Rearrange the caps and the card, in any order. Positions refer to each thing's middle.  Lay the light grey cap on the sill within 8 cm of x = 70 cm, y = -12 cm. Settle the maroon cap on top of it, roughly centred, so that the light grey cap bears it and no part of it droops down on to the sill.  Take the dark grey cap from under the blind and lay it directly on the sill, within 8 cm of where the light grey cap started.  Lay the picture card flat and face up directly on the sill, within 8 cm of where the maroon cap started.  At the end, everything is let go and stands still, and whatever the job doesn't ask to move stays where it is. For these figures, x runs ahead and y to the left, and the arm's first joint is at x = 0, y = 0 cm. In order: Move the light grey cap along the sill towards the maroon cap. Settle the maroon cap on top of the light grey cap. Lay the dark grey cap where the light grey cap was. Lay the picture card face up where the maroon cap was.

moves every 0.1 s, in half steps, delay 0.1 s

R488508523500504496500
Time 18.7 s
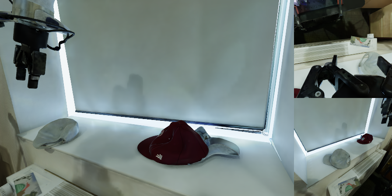C513 R409511357469595497421476556087e386416252

R475518548499508493500
R463526571497512489500
R454532584498514487500
R451532594496514486500
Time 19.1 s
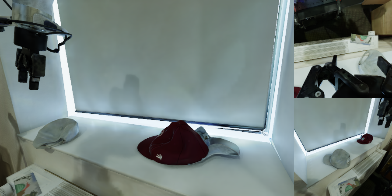C513 R405514364474597498421480559087e387415255

R466520573497512492500
R470520575497512492500
R472520580496514491500
R465522588497514489500
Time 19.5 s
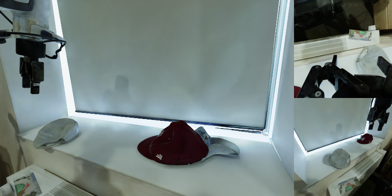C513 R400519373478598498424484563087e387414264

R472518575497512489500
R470522579495512488500
R471524582495512488500
R466526591494514486500
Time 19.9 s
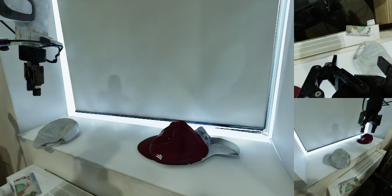C513 R395522382482598498426488567087e388414272

R473522576495512488500
R470524579495512488500
R469526585495512488500
R465528592496514486500
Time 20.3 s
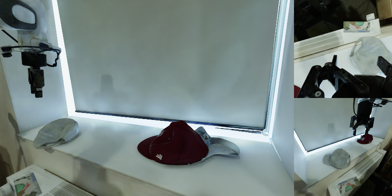C513 R390526391488599496430494571087e390416282

R470524579497512489500
R469526581497512489500
R469528585495512488500
R464530594493514487500
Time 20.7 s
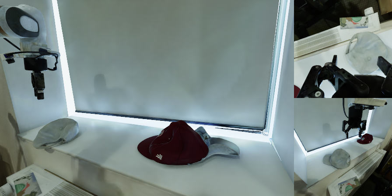C513 R384530402493600495434500575087e391419295

R470524579494512490500
R468528578492512489500
R468528578492514489500
R463530587491514486500
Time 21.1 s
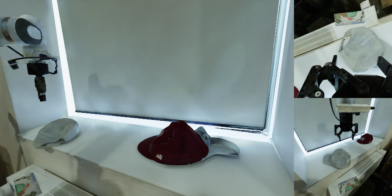C513 R379535413498600493438504578087e391424306

R469522572492512489500
R470526575490512488500
R471530577490514488500
R470532583490514488500
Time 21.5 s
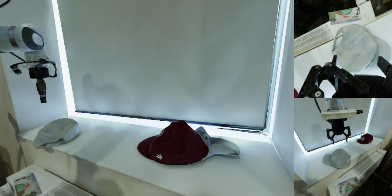C513 R373539422502600490442509581087e390431317

R475528573492512489500
R481530567492512489500
R485528558492510489500
R489524551494510490500
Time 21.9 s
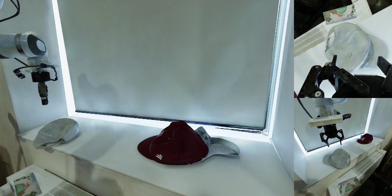C513 R369544429504599488446513583087e388439325

R490520545494508490500
R493516539496506491500
R494512533496506491500
R497508528497506492500
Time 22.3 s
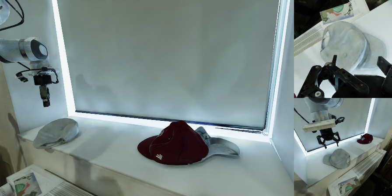C513 R367548435506599485449516584087e386446332

R498506526497506494500
R499506524497506494500
R500506522497504494500
R500504518497504492500
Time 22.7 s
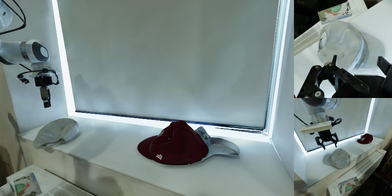C513 R366549437507599484450517585087e385450335

R501500514497504492500
R502498510498504495500
R505494507498502495500
R506494505
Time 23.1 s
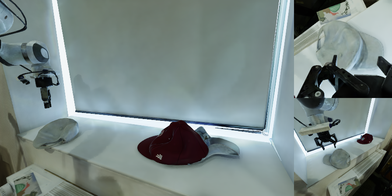C513 R365550438508598484451518585087e384452336

R507494504
R503496504
hold
hold
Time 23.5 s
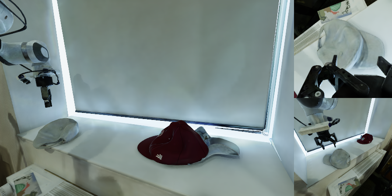C513 R366549439509598483452519586087e384453336

hold
hold
hold
hold
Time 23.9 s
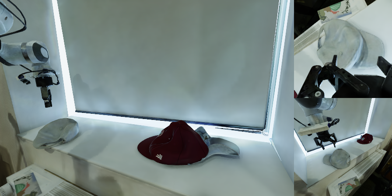C513 R366550439510598483452520586087e383454337

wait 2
R502522496
R504544493
R506572489
R505590487
R505590487
R504578488
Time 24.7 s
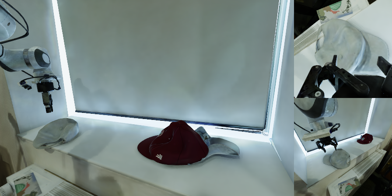C513 R367560438510598482452521585087e383456338

R503562490
R502546492
R502536492
R502530492
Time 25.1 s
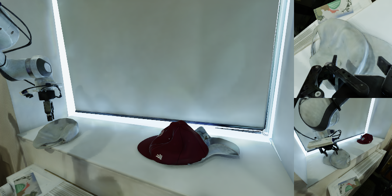C513 R367569437510598481452521585087e383459340

R504526493
R503526495
R501524494
R501526494
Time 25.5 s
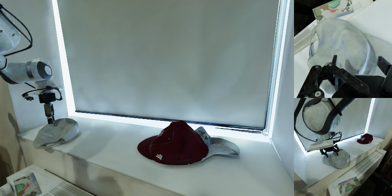C513 R367572436510598481452521585087e383460340

R501522494
R500516496
R500510496
R499506497
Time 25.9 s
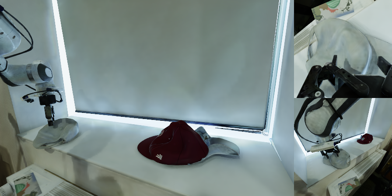C513 R368574436510598481452521585087e383460340

R501506498
R501506498
R500504496
R501500494
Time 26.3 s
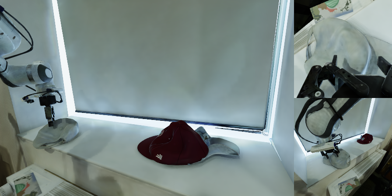C513 R367575436510598483452520585087e383460340

R501496494
R503492495
R502490496
R502492496
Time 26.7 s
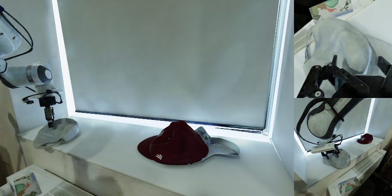C513 R367576436510598483452519586087e383460340

R501494498
hold
hold
hold
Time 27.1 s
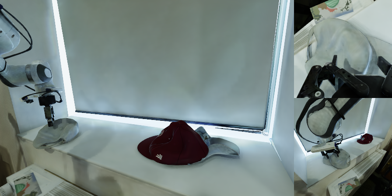C513 R368574435510598483452519586087e384459340

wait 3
R500502500500498500460
R500502500500498500460
R500502500500498500460
R499502502500498500460
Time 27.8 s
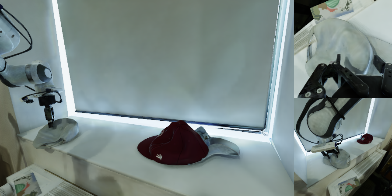C513 R368574435510598483452519585063e384459340

R499502502500498500460
R499502502500498500460
R499502502500498500460
R499502502500498500460
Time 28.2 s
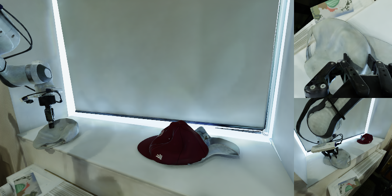C513 R368574435510598483452519585047e384459340

R499502502500498500460
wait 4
R497494501
R497488501
R497476501
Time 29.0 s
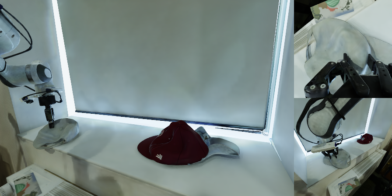C513 R368574435510598483451520585047e384458339

R498464499
R498448499
R498436499
R498444495
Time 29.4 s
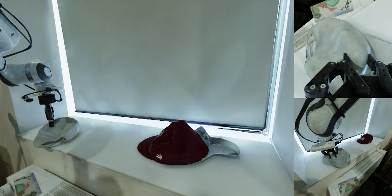C513 R368572436510598485451519585047e384458339

R499458493
R498472490
R498482490
R498486490
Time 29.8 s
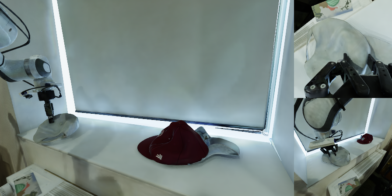C513 R368568437511598485450518585046e384456338

R498486490
R497486492
R496486495
R496490498
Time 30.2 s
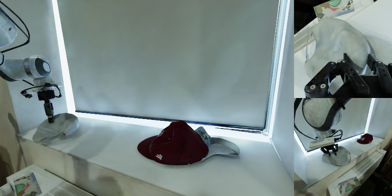C513 R368567436511598484451520585046e384455338

R496496498
hold
hold
hold
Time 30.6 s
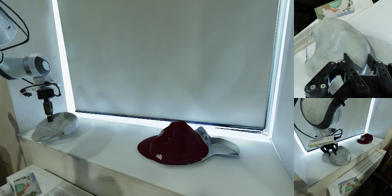C513 R368565435510598483451519585046e384455337

hold
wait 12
R526494502502508501490
R552488500502514501490
R578482498502520501490
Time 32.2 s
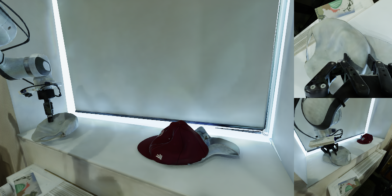C513 R370566435510598483453520586046e385455337

R592476497502524501490
R595470491502526501490
R593468486502528501490
R591468482500528500490
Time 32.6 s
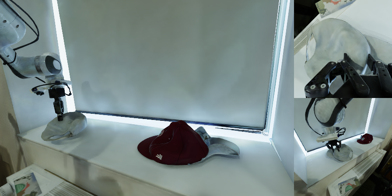C513 R385564436507598482463519591046e389454337

R589470481500528500490
R561474482501522498490
R562476481501522498490
R565478480499524497490
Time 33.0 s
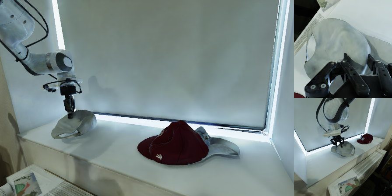C513 R398562436505598482472519594046e394452336

R578476480498528499490
R561478482500524500490
R566478483500524500490
R570478483498526499490
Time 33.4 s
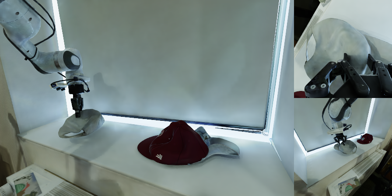C513 R409561435504598482482518597046e397451335

R579480483498528499490
R560480484498522499490
R563482488498524499490
R568482491498526499490
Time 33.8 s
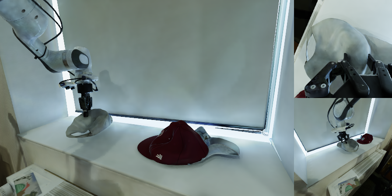C513 R421560433502598482492518598045e401451334

R578484494498528499490
R561486496500522500490
R566494499500524500490
R570500501497526501490
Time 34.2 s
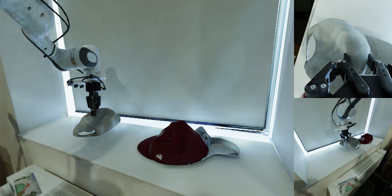C513 R431559431501598482502518598045e404451334

R580506502497528501490
R565508505498522499490
R567518506498522499490
R569526507498524499490
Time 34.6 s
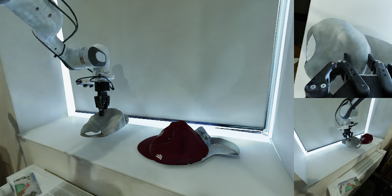C513 R442559430499598482512518598045e408453334

R571530508498526499490
R561526509498522499490
R547534509498518499490
R530536511497514501490
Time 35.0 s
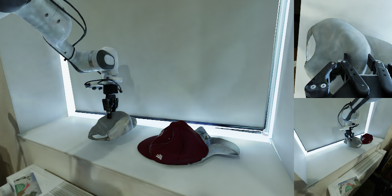C513 R452564429497598482520518596045e412458336

R519538510499512502490
R517534511500510500490
R517528511500510500490
R516522513501510498490
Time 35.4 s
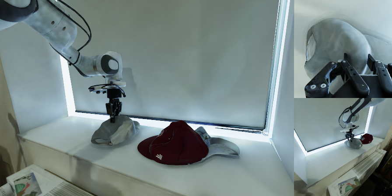C513 R455570429496598481524520595045e414462337

R515520515501510498490
R515518515501508498490
R515520515501508498490
R516520513501508498490
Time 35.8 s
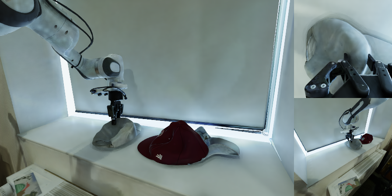C513 R457572429496598481525520595045e415465338

R512514511503508499490
R510508512503508499490
R507506513503506499490
R507506513501506498490
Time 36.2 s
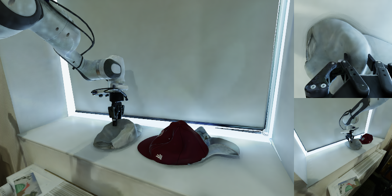C513 R457573429495598481526520595045e416466339

R505506512501506498490
R505506512501506498490
R504506509
R504506505
R504504502
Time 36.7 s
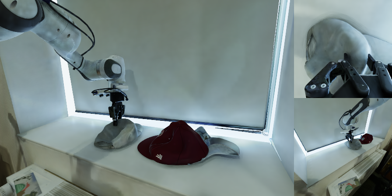C513 R458573431496598482528519594045e416467339

R501504498
R499504497
R497504496
R497502496
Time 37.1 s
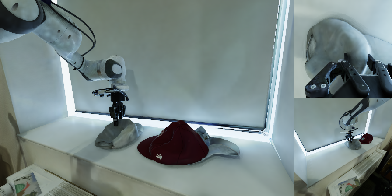C513 R459574431496598482529519594045e416468339

R497502496
R497502496
R497502496
R497502496
R497502496
R498502495
R497502496
R497502496
R497502496
R497502496
R499502497
R499502497500500500540
R499502497500500500540
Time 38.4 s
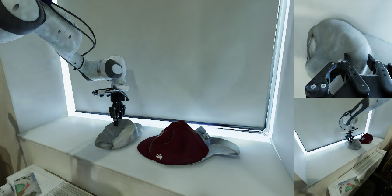C513 R458574431496598481529519594044e416468339

R499502497500500500540
R501500498500500500534
R504492500503500499525
R507484504503500499515
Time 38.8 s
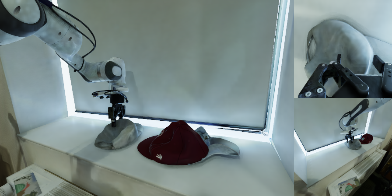C513 R457576430495598480528521594082e416469340

R506484505504500497505
R504484505
R503486504
R502492501
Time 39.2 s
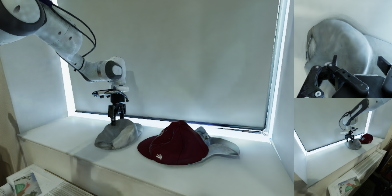C513 R458574431495598481529519594087e417468339

hold
R500502496
R498504495
R498504495
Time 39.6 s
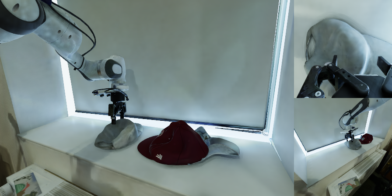C513 R458574431496598482529519594087e416468339

R498500495
hold
hold
hold
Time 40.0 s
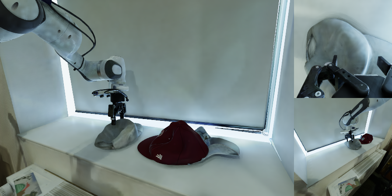C513 R458574430496598482529519594087e416467339

hold
hold
hold
hold
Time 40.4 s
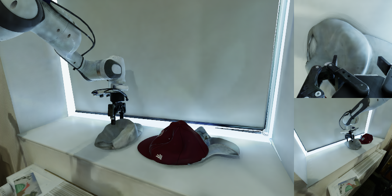C513 R458574430496598482529519594087e416466338

hold
R504474505500498500500
R509444509502494501500
R524410506502480501500
R536384501502466501500
R547386488504456502500
R551400480503450504500
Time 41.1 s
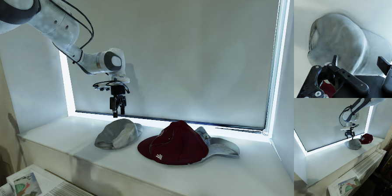C513 R463560432500599484517516597087e416461336

R553424472502446505500
R551444463502444505500
R547460462502444505500
R544466464503444506500
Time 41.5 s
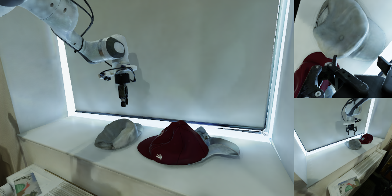C513 R472549428504599486491514599087e418455332

R543470466505444507500
R543470466505442507500
R545472467508442506500
R545474467508442506500
